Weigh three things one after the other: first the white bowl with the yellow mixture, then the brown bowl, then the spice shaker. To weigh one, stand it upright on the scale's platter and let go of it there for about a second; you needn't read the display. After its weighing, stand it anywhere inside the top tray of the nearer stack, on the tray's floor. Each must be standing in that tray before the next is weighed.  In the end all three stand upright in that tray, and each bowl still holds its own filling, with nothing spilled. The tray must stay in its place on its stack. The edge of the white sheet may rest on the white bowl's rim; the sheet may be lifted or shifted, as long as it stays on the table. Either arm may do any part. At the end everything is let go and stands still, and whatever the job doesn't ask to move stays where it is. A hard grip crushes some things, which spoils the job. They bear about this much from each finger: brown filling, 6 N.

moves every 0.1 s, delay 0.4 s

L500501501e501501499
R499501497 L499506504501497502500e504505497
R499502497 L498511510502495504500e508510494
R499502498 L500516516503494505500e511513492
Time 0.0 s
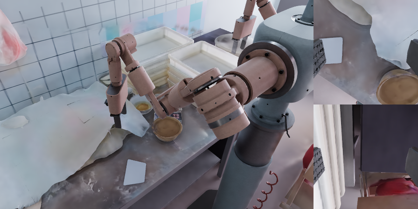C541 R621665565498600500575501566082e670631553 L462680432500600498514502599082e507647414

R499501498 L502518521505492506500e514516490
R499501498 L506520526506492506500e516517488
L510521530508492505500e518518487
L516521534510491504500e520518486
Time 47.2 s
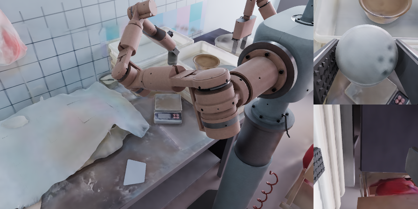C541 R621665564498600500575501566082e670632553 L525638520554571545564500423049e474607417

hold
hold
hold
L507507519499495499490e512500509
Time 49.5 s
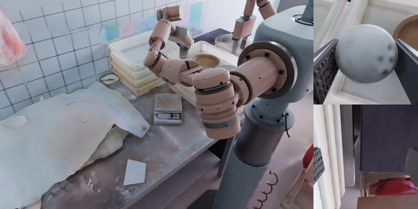C541 R621665564498600500575501566082e670632553 L540651550541571557581500441049e498608434

L500515500
L500515499
L501510499
L501507500
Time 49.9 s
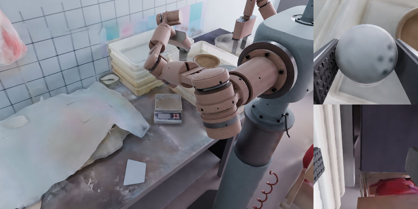C541 R621665564498600500575501566082e670632553 L540656550541571557581500441049e499611434

L500507500
L500506500
L500504500
L501502500
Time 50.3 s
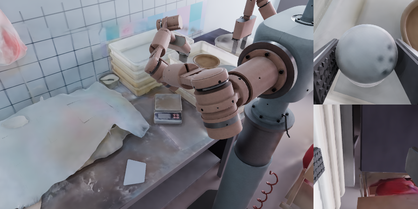C541 R621665564498600500575501566082e670632553 L540662549541571557581500441049e499614433

L500502500
L500501500500500501514
L500500500500500501510
hold
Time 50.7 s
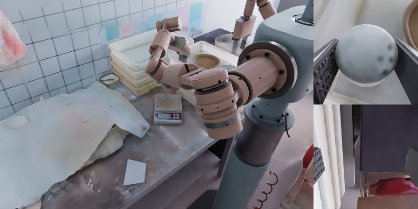C541 R621665564498600500575501566082e670632553 L540663549541571557581500441049e499614433

hold
hold
hold
hold
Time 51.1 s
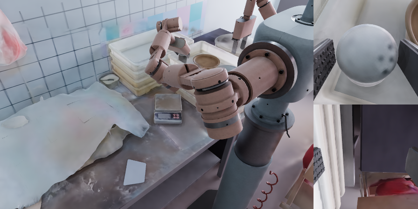C541 R621665564498600500575501566082e670632553 L539664549540572557581501441061e499614433

L496492493
L491484487
L486475483500500500504
L484468481
L486463484500500501513
L488462487500500501511
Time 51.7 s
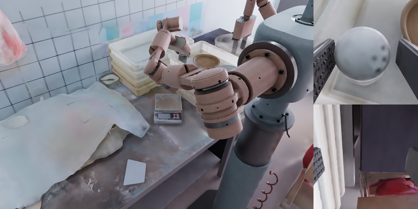C541 R621665564498600500575501566082e670632553 L539662548541571557581501441060e497614432

L491465491501500500511
L493471493500500500508
L497485496
L499495500
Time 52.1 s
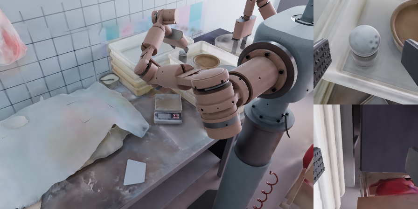C541 R621665564498600500575501566082e670632553 L534649541540572557581501441072e490612428

hold
hold
hold
hold
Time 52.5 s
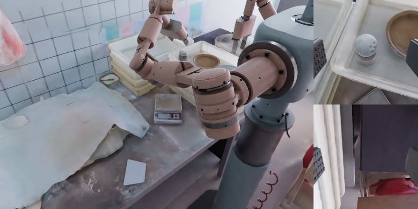C541 R621665564498600500575501566082e670632553 L532638538540572557581501441081e487606428

hold
hold
hold
hold
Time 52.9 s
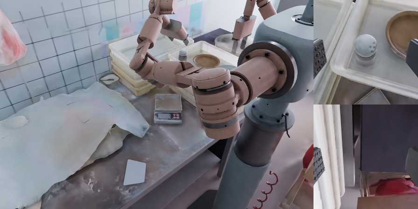C541 R621665564498600500575501566082e670632553 L532638538540572557581501441081e487606428

hold
hold
hold
hold
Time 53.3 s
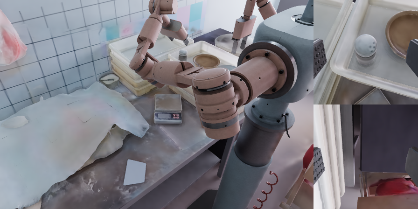C541 R621665564498600500575501566082e670632553 L532638538540572557581501441081e487606428

hold
hold
hold
hold
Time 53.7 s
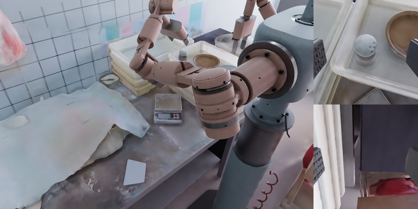C541 R621665564498600500575501566082e670632553 L532638538540572557581501441081e487606428

done
